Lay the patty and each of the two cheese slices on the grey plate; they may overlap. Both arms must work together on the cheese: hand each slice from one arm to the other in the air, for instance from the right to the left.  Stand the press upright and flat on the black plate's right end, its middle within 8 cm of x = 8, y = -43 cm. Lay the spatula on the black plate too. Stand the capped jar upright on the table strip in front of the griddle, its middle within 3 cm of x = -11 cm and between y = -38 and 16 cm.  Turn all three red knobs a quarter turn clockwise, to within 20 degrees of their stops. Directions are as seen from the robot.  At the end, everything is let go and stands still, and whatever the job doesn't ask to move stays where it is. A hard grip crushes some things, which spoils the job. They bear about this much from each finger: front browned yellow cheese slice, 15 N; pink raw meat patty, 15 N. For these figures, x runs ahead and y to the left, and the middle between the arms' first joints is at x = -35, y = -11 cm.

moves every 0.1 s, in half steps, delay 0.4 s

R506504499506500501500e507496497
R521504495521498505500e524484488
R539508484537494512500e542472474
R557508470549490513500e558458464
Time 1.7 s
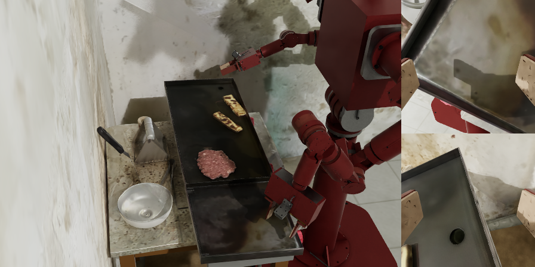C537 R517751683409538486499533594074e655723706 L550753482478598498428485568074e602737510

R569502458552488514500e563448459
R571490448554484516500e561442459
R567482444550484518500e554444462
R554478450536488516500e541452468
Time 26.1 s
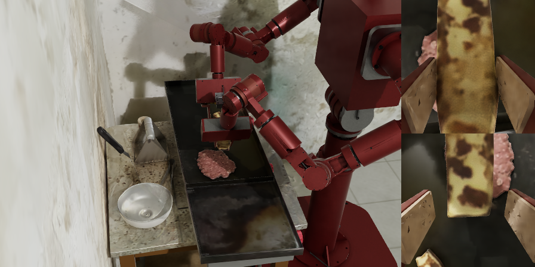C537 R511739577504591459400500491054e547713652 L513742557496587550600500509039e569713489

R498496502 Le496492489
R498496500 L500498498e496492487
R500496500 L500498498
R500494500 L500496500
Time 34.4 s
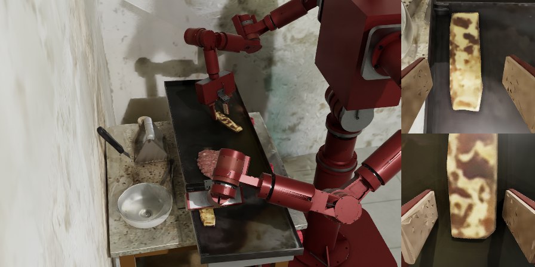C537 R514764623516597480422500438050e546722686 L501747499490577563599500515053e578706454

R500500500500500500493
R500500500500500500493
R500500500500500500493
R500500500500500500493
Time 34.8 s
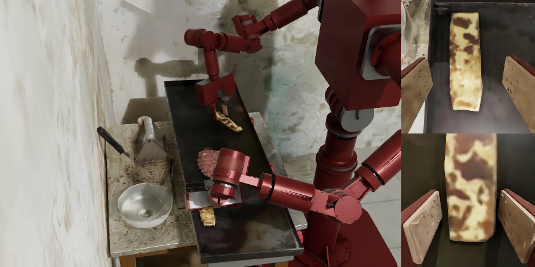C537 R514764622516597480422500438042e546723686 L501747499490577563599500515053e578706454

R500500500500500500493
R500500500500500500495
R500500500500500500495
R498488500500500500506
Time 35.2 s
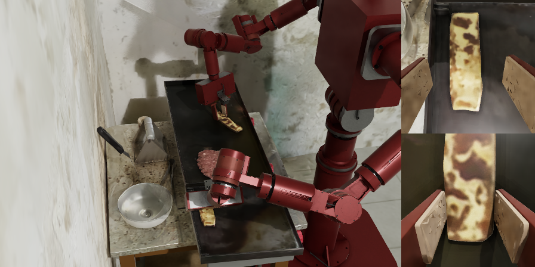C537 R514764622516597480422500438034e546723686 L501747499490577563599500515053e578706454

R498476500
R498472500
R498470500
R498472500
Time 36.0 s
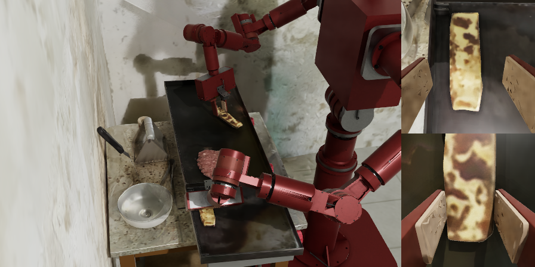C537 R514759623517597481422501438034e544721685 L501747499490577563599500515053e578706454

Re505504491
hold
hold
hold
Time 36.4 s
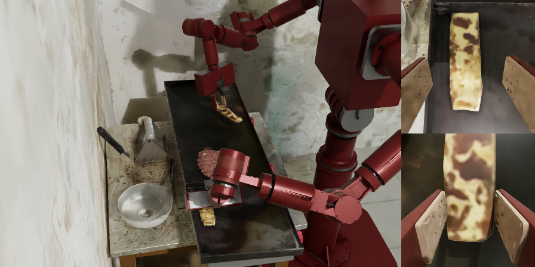C537 R513753623516597480422501438034e542719684 L501747499490577563599500515053e578706454

R498498486498506500500e501500492
R489494450496518501500e503500466
R484488405490532500500e508498434
R486482368486544500500e516494411
R490476353484548496500e524490398
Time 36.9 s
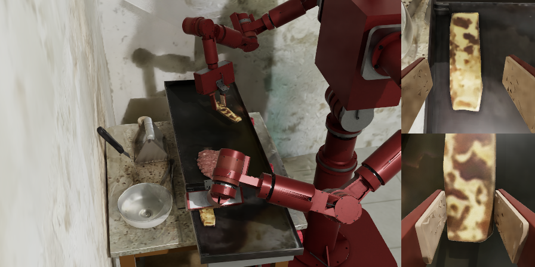C537 R513753622516597480421500438034e542719681 L501747499490577563599500515053e578706454

R498474352485546494500e528484397
R506474365485542492500e530484409
R510478392489532492500e527486429
R510486435493520495500e519490456
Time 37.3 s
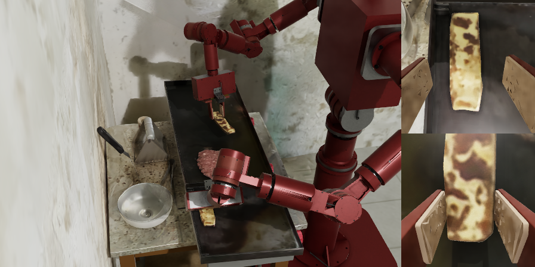C537 R510750600509595469408497462034e545718668 L501747499490577563599500515053e578706454

R506494475498508500500e509498483
R501498494
hold
hold
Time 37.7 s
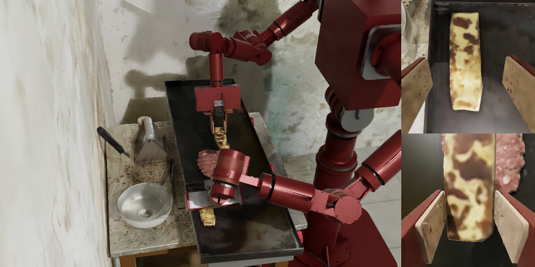C537 R512746576505591459401500489034e550715651 L501747499490577563599500515053e578706454

hold
L503500519498502498500e497504510
L511496562495506495500e485512534
L521490612489512494500e474520565
L530480648485514494500e466524590
L536468663484510498500e467524608
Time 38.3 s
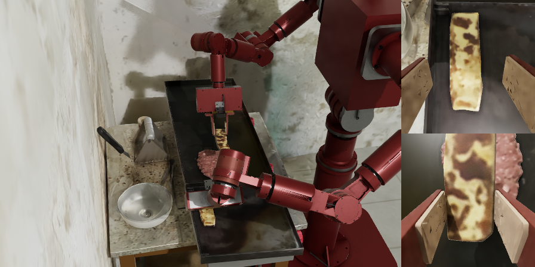C537 R512745574504591459400500491034e551715649 L501747499491577563599499515053e577706456

L538456660486506502500e473522613
L537452639489502504500e480514606
L530454608493500507500e489508587
L520468566495500505500e494504556
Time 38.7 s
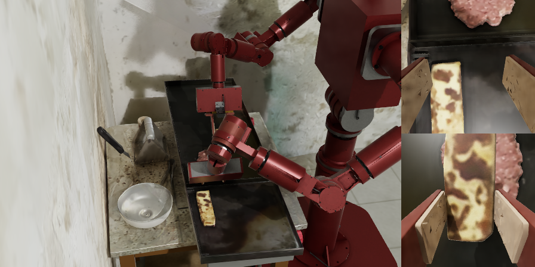C537 R512745574504591459400500491034e551715649 L506743523498583556599496510053e572709469

L508488526e497500522
L501498504
hold
hold
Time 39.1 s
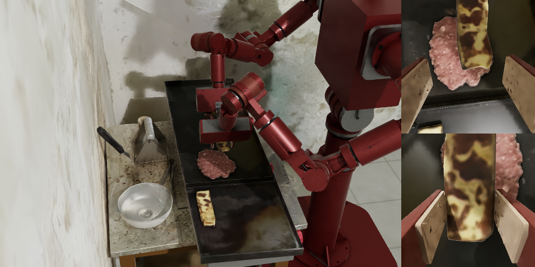C537 R512745574504591459400500491034e551715649 L513734549496587550600500509053e569712488

hold
L499512506
L500522512
L500524514
L500524514
L500524514
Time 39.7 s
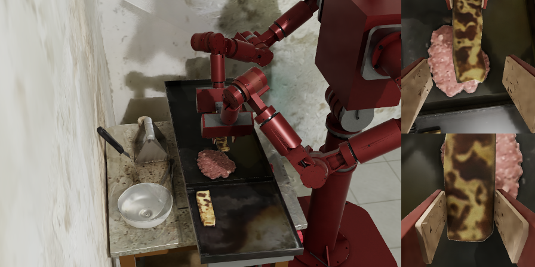C537 R512745574504591459400500491034e551715649 L513734551495587549600500509053e568713490

Re490500511 L500526514e505504491
Re490498513 L500526514e504502486
L500524510
L501514508
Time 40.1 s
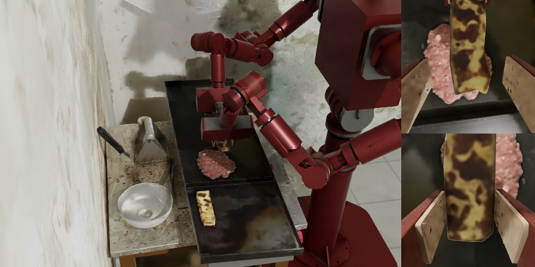C537 R512745574504591459400500491034e551715649 L513738554495587549600500509053e570714491

L502504502500500500495
L500500500500500500495
L500500500500500500493
L500500500500500500493
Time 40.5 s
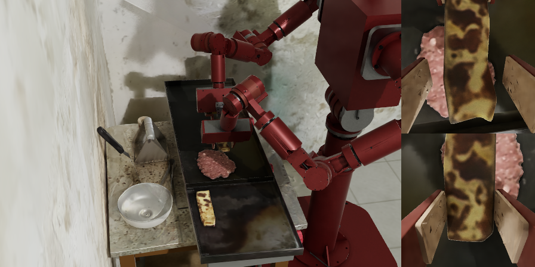C537 R512746573504591459400500491034e550715650 L513743557495587549600500509053e571715491

L500500500500500500493
L500500500500500500493
L500500500500500500493
L500500500500500500493
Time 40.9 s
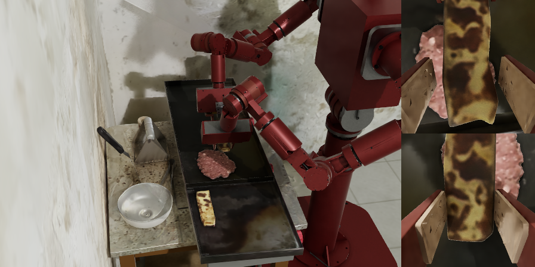C537 R512746573504591459400500491034e550715650 L513744557495587549600500509045e571715491

L500500500500500500493
L500500500500500500493
L500500500500500500495
L500500500500500500495
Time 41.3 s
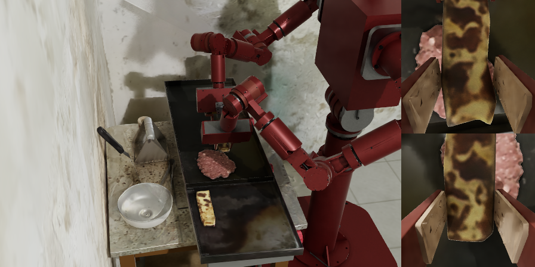C537 R512746573504591459400501492034e550715650 L513744557495587549600500509037e571715491

R500500500500498500520 L500500500500500500506
R500500500498498500520
R500500500500500500506
hold
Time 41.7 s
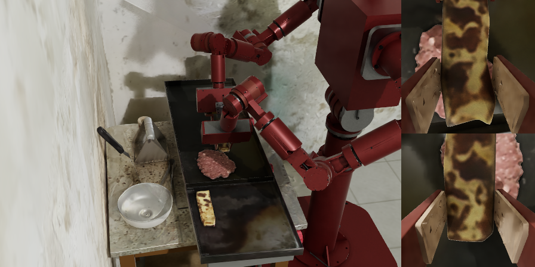C537 R512746573504591459400501492034e550715650 L513744557495587549600500509035e571715491

hold
hold
R500492502500500500516 L500496498
R501482504500500500516 L501492496
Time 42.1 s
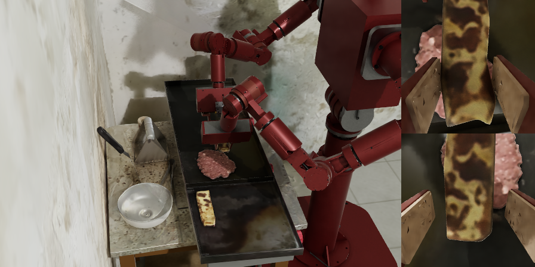C537 R512745573504591458400500491054e550715651 L513744557495587549600500509035e571715491

R499480504 L500492498
R500482502 L500492498
R500484502 L500492498e495492483
R500486502 L500492498e495490481
R500486502 L499494496
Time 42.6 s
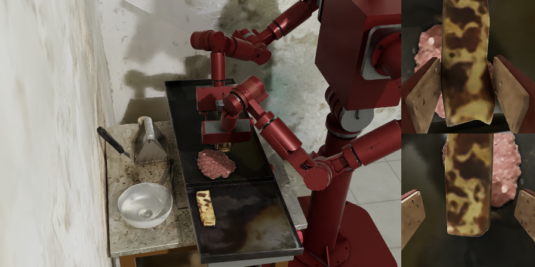C537 R512744574504591459400500491070e549714651 L514743557496587549600500509035e571715490

R500488502 L498494498
R500490502 L500494498
R500490502e489494506 L500494498
R500490502e489494506 L500496498
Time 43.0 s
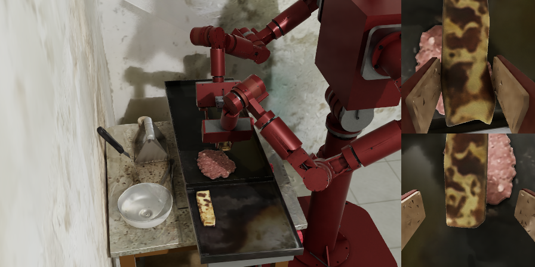C537 R512740575504591459400500491070e548713650 L514742556496587549600500509035e570714488

R498492502
R500494500 L500496498
R500494500
R500494502
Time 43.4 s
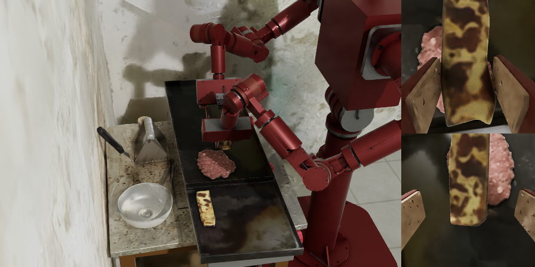C537 R512738574504591458400500491070e547712650 L514741556496587549600500509035e570713488

R500494502 L500498500e498494488
R500496500 L500496498e496494487
R500496500 L500496498
R500494500
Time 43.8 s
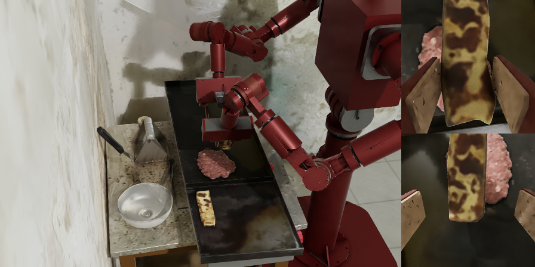C537 R512737575504591459400500491070e546711651 L514740556496587549600500509035e569713488

R500494500 L500498500
R500494500
R500496502 L500498500
R500496502 L500498500
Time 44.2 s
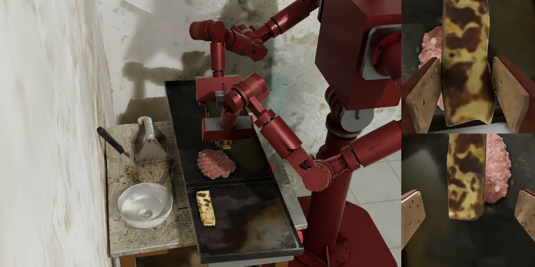C537 R512736575504591459400500491070e546711651 L514740556496587549600500509035e569712487

R500494500 L500496498
R500494500
hold
hold
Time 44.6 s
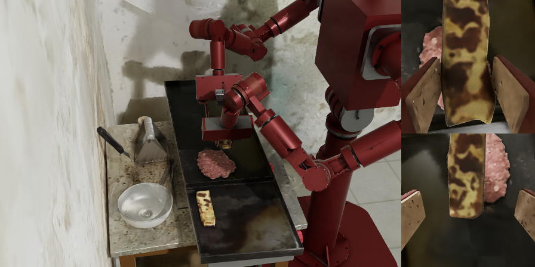C537 R512735575504591459400500491070e545710651 L514739555496587549600500509035e569712487

hold
hold
L497510477502500498500e509506483
L494534420509498495500e527516441
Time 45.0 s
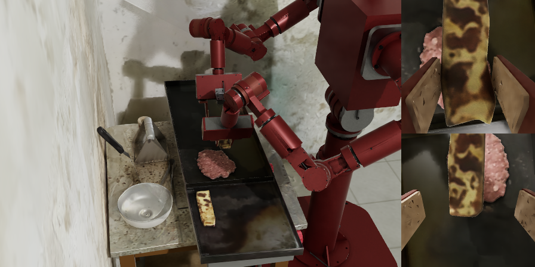C537 R512734576504591459400500491070e545710651 L514739555496587549600500509035e569712485

L494558353515496494500e554524395
L501568308519492497500e579522368
L509558295520488503500e593514367
L516538318515488506500e588502390
L512520378509490505500e559496432
L505508452504496503500e524498473
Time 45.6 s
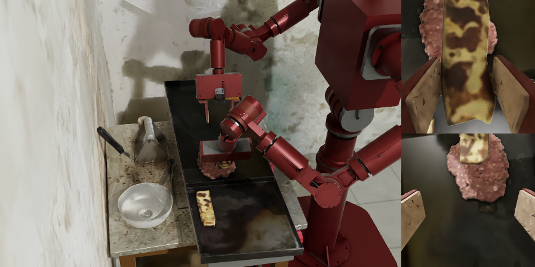C537 R511734576504591459400500491070e545710651 L513746534497583556600498509035e576715472

L501502492
hold
hold
hold
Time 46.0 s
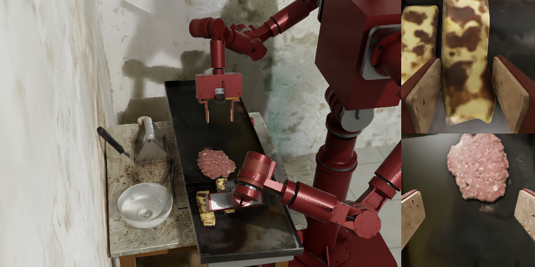C537 R512734576504591459400500491070e545710651 L515753503490577563599500516035e591716452

L500512500
L500524500
L502528500
L500528500
L500518500
L500506500500500500514
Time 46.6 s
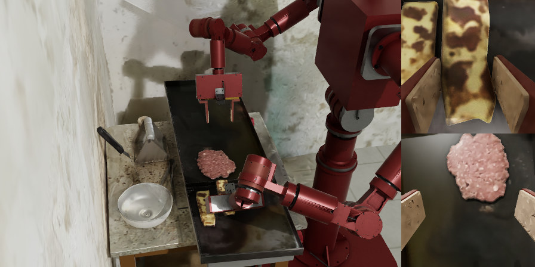C537 R512734576504591459400500491070e545710651 L515755502490577563599500516035e591716452

L500500500500500500514
L500500500500500500505
hold
hold
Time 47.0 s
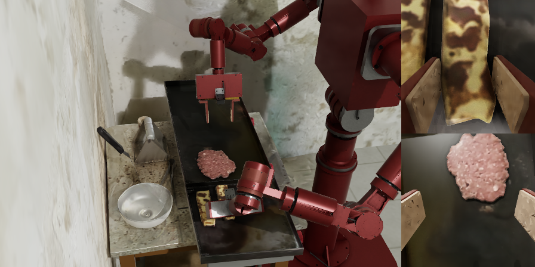C537 R512734576504591459400500491070e545710651 L515759502490577563599500516040e592717453

hold
L500488498500500500511
L500476498500500500511
L501472496
L501470496
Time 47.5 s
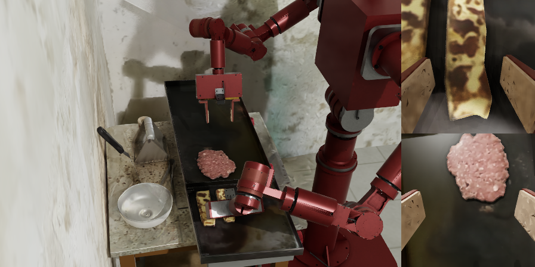C537 R512734576504591459400500491070e545710651 L515759502490577563599500516049e592717453

L501470496
L501472496
L501472494
L501472494
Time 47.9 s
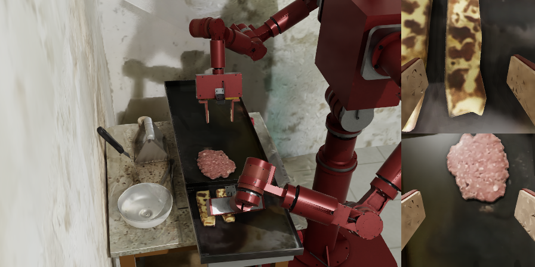C537 R512734576504591459400500491070e545710651 L516756502490577563599500515060e592716452

L498482498
L498494500
hold
hold
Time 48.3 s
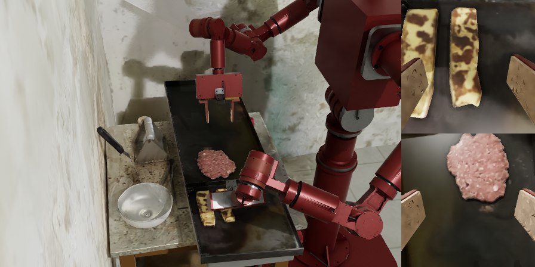C537 R512734576504591459400500491070e545710651 L516750501490577563599500515060e591715451

hold
R492502501498500502500e502502502
R466508499495502509500e504506503
R431514502493502519500e507510505
R403522513492502527500e509514509
R381528526493502533500e510518512
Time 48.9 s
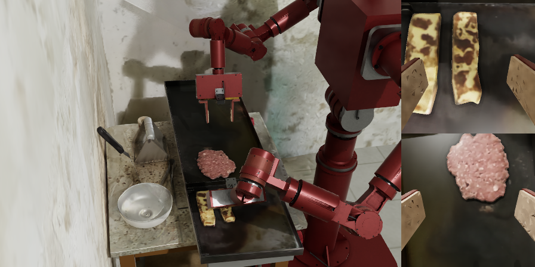C537 R511734576504591458400500491070e545710651 L515748501490577563599500515060e590714450

R370536543498502538500e512518514
R369540561506502539500e512518514
R375542576512502538500e512518514
R391542580515500537500e512518514
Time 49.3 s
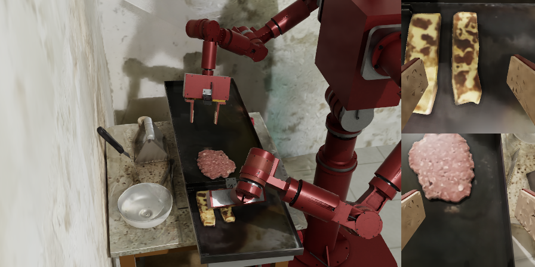C537 R495736577488588453402482491070e546712652 L515748501490577563599500515060e590714450

R412538576516500531500e512516512
R436530563515500521500e509510509
R464518539510500512500e503506505
R487506516503500505500e504504503
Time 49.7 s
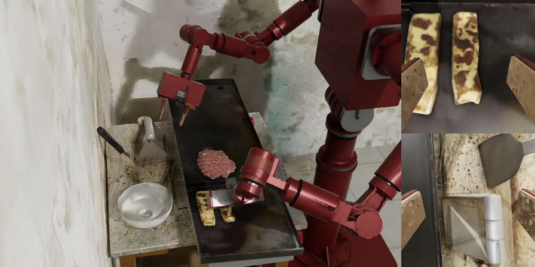C537 R468744590463583457411455489070e549716655 L515748501490577563599500515060e590714450

R497502504
hold
hold
hold
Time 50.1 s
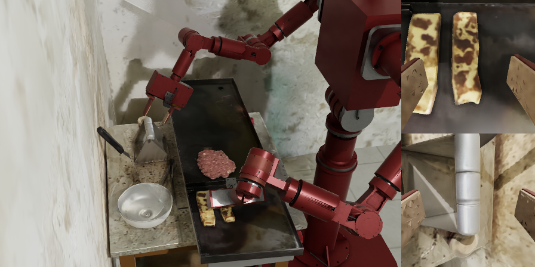C537 R456749600452580464418444485070e550718656 L515748501490577563599500515060e590714450

R495510495500500500484
R489520490500500500484
R488522488500500500494
R488520488
R488522488
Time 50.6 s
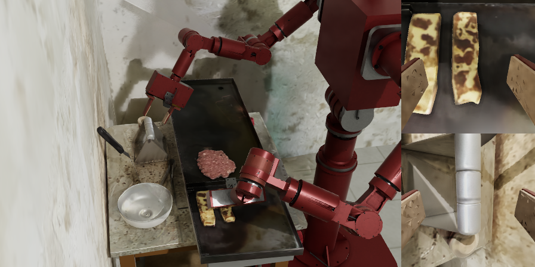C537 R456750600452580464418444485065e550718656 L515748501490577563599500515060e590714450

R488522486
R488522486
R490516488e489494506
R495508495500498500460e491498509
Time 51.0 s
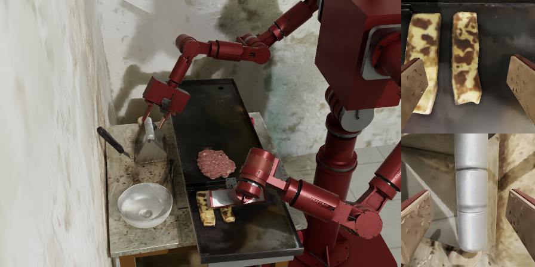C537 R453755599452580465418445486055e550717656 L515748501490577563599500515060e590714450

R498502500502498502460
R500500500500500500469
R500500500500500500474
R500500500500500500474
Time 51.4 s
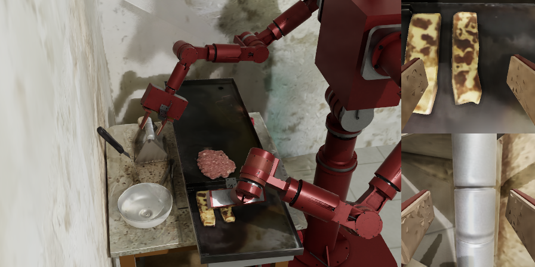C537 R452759596453580464418445485043e548715655 L515748501490577563599500515060e590714450

R500500500500500500474
R500488500
R500476498
R503474496
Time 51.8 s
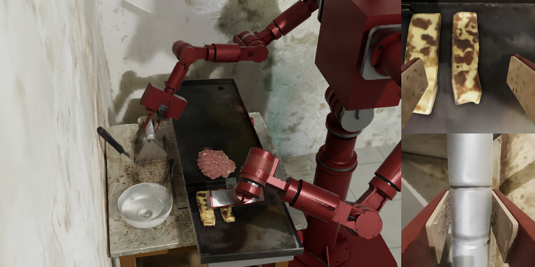C537 R451759596452580464418444485027e548715656 L515748501490577563599500515060e590714450

R501470496
R500470498
R501470496
R501470496
R501470496
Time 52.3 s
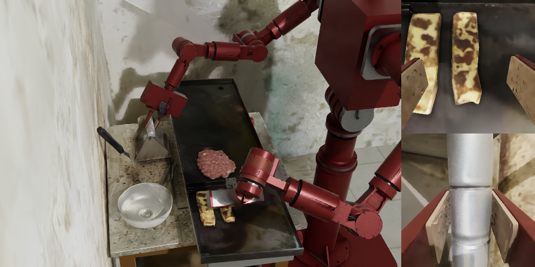C537 R452756597453581465418445484027e547714656 L515748501490577563599500515060e590714450

R498480498
R500480498
R502474500
R502470498
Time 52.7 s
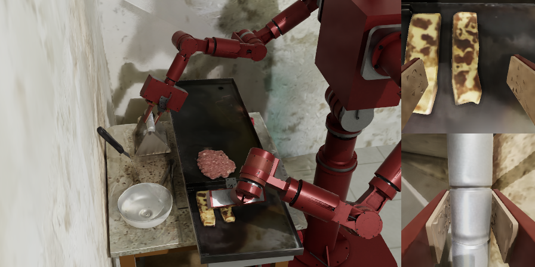C537 R452751596453581465418445484027e546713655 L515748501490577563599500515060e590714450

R502470498
R502470500e487492506
R502470500e487492508
R503470496
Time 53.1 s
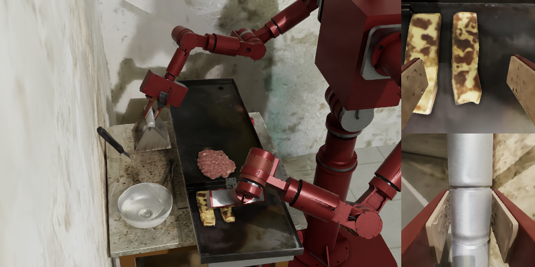C537 R452745596453581465418445484027e545711655 L515748501490577563599500515060e590714450

R500470500
R500480500
R506482501
R514478504
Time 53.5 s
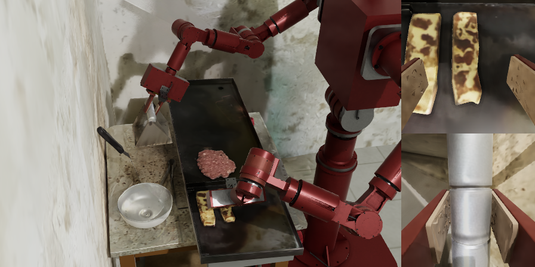C537 R453740595453581465418445483027e543710655 L515748501490577563599500515060e590714450

R516476504
R514476504
R514476504
R508486501
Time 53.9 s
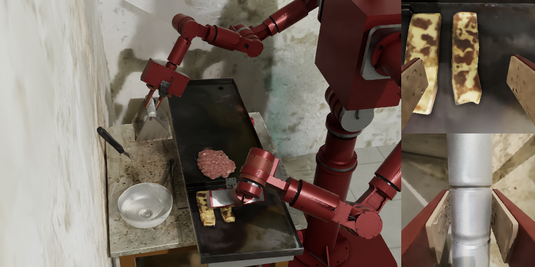C537 R454735596453581465418445483027e542709655 L515748501490577563599500515060e590714450

R500496500
hold
hold
hold
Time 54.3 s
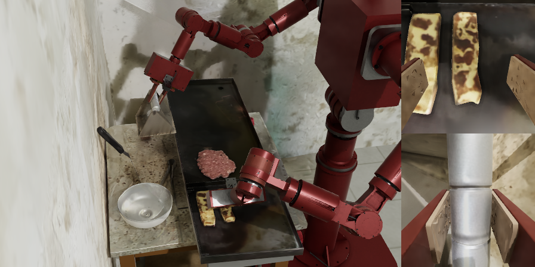C537 R457730597453581465418445484027e543709655 L515748501490577563599500515060e590714450

R498496510498502502490e499504508
R492496539494506501490e497516532
R488494577491510503490e496530564
R494492608489514506490e502544595
R511494629491512509490e512552619
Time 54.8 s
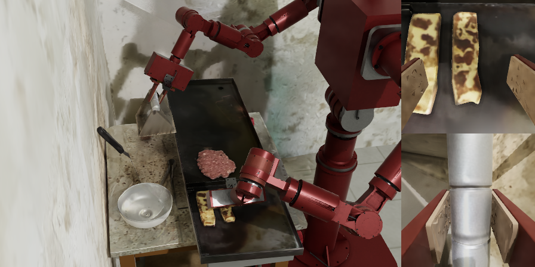C537 R457730597453581465418445484027e543709655 L515748501490577563599500515060e590714450

R534500635493508507490e524550637
R559506630497504506490e536544649
R585516616503498505490e548534651
R604524599508492503490e557522644
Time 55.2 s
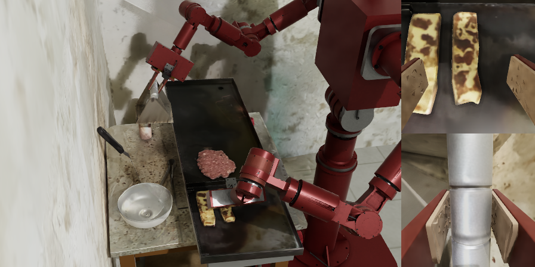C537 R456727614447576463419441494027e543716671 L515748501490577563599500515060e590714450

R613532582510488498490e559510630
R609534565513488496490e554500607
R592530546511490496490e544496582
R557520527507494495490e527494549
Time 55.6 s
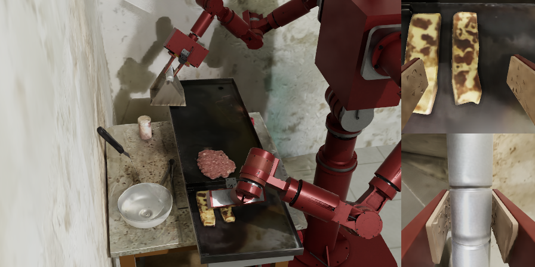C537 R470729639443573462422438496027e550724700 L515748501490577563599500515060e590714450

R521508511e509498518
R504502503
hold
hold
